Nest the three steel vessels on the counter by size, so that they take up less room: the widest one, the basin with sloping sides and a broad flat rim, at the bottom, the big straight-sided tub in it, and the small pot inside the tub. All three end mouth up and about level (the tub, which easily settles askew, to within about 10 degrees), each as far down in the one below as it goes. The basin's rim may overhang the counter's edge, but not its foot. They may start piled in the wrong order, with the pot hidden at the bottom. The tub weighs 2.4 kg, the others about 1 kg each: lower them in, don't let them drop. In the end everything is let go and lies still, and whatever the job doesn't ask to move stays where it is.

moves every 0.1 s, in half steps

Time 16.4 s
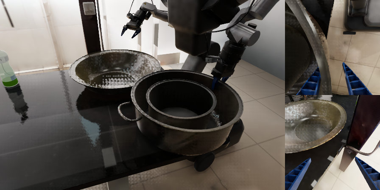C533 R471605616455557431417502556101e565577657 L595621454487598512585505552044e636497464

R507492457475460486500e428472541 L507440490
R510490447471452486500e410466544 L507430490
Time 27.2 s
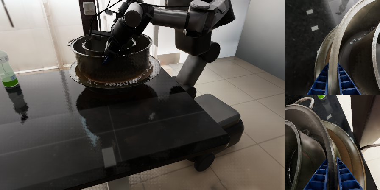C533 R447594572444577469491532594016e500516653 L454597464443581513497482598017e557541458

R508568510 L496554509e497538508
R506558509 L495542508e497534508
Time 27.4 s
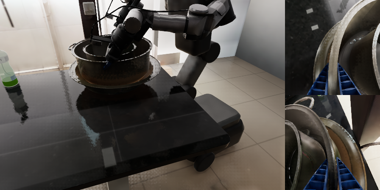C533 R447600572444577469491532594016e499518653 L454602464443581513497482598017e557545458

R503554509 L495536508
R503548509 L495530508
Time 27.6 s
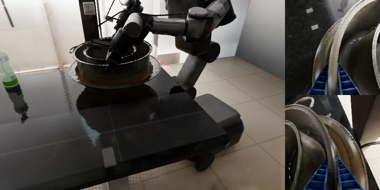C533 R447604572444577469491532594016e498520652 L454606464443581513496482598017e557547459

R505542510 L493524510
R505528510502502497530 L493512510499502502529
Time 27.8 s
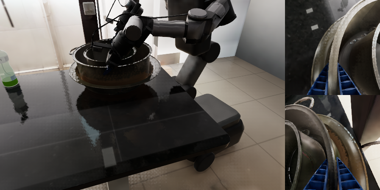C533 R447606572444577469491532594016e497521651 L454608464443581513496482598017e558548459

R505518510502502497530 L495504508499502502529
R510514507502500497523 L499504509498504499523
